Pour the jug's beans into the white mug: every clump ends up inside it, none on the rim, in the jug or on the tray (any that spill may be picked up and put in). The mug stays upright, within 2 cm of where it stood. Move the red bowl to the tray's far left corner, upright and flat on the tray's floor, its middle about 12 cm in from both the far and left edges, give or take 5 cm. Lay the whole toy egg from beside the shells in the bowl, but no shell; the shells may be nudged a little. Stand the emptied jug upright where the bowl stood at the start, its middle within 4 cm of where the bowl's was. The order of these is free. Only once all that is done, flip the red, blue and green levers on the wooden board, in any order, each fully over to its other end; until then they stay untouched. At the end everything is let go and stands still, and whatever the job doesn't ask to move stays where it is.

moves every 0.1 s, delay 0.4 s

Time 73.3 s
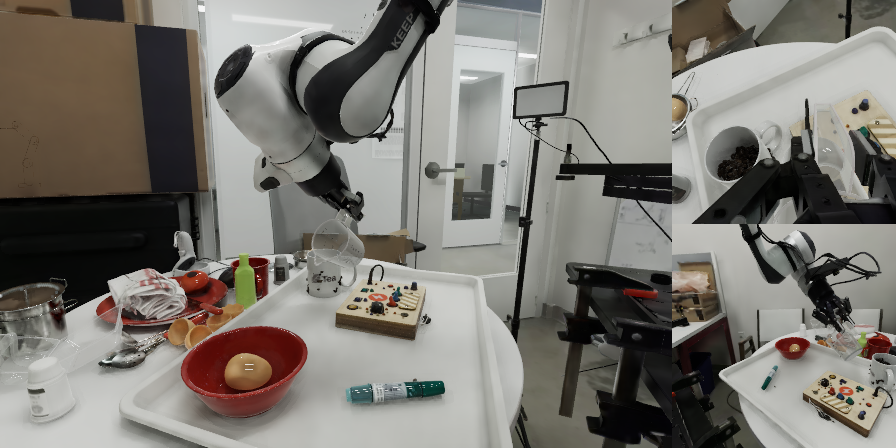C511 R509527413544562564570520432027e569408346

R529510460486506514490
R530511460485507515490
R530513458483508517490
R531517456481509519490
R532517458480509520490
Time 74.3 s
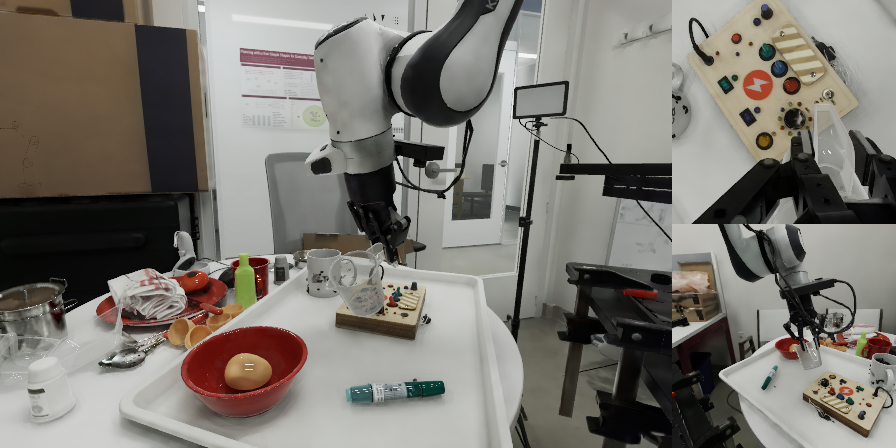C511 R522542389521593530553515416027e585394350

R516512487481508521490
R512518491487505515490
R509522494493503509490
R505522493497502505490
R500520491498501503490
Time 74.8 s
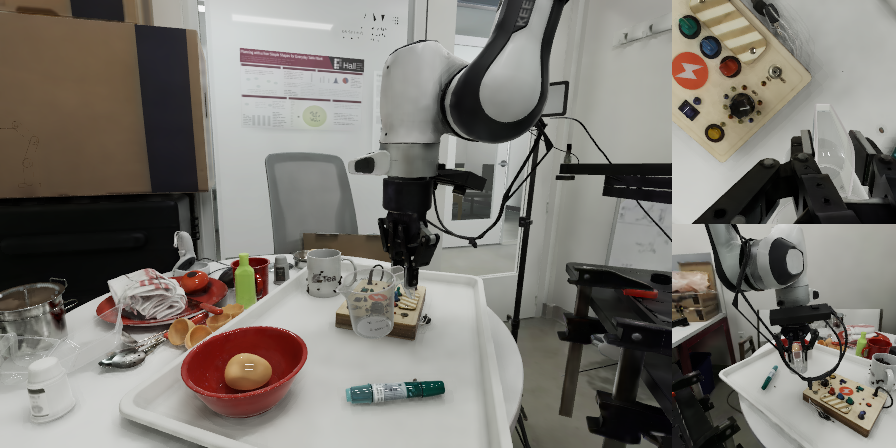C511 R528550381499600504540504409027e591394358

R500517495
R500514499
R500511502
R500510502
R500510503
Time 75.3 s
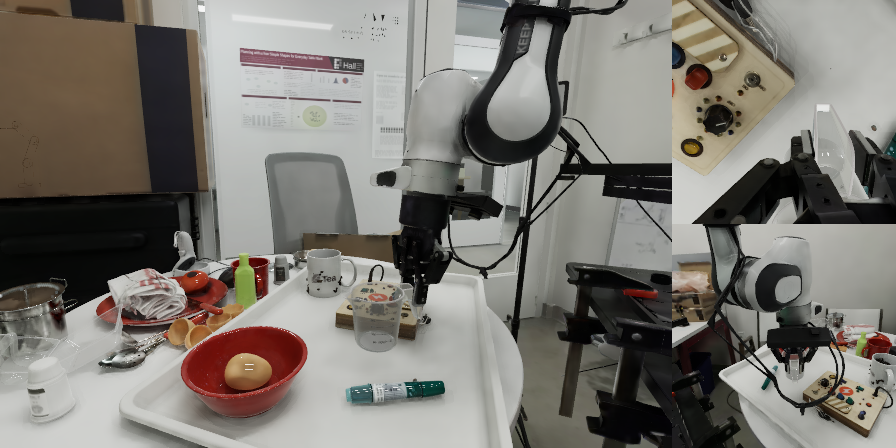C511 R531557379490599494537499407027e593398367

R500510502
R500509502
R500508502
R501506503502500501531
R501503503502500501531
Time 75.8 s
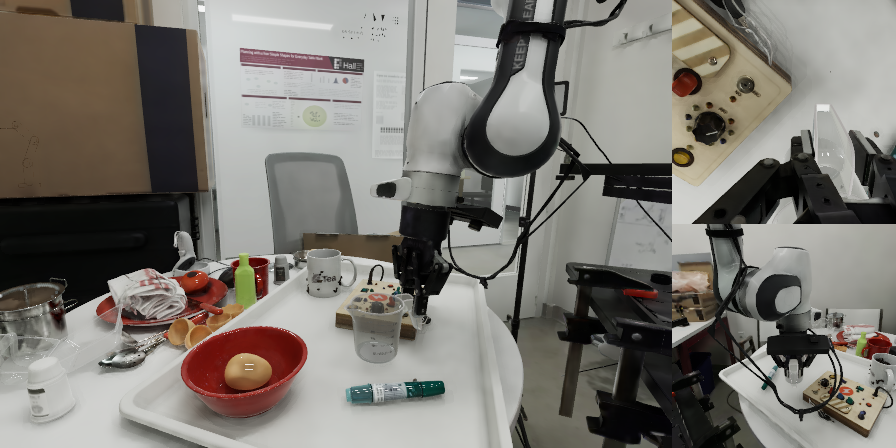C511 R531561378489599494537498407027e590401368

R501502503502500501531
R501501502502500501523
R501500502502501501515
R502500502502501501507
R502500501
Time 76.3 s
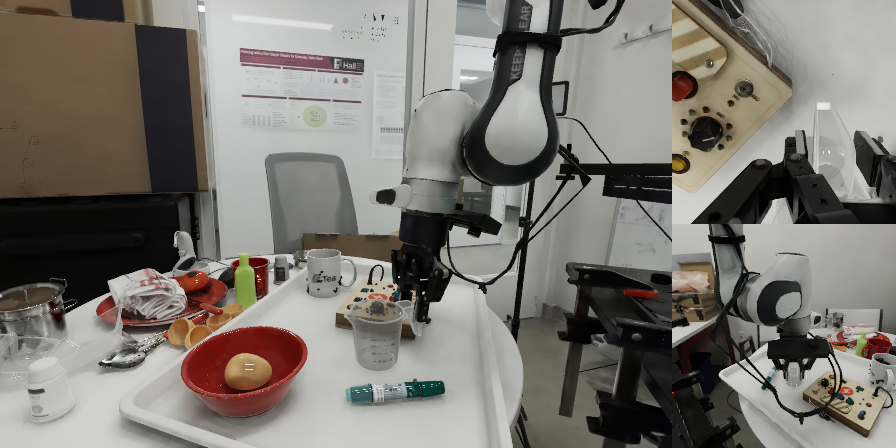C511 R531563378489599494537498407039e588403369

R503500499
R503500498
R503500498
R503499499
R502499500
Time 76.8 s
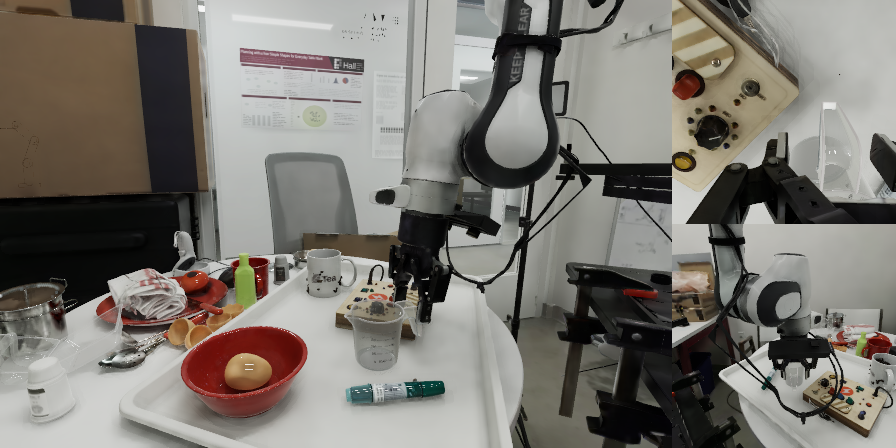C511 R530564379489599496537500407058e587403368

hold
hold
hold
hold
hold
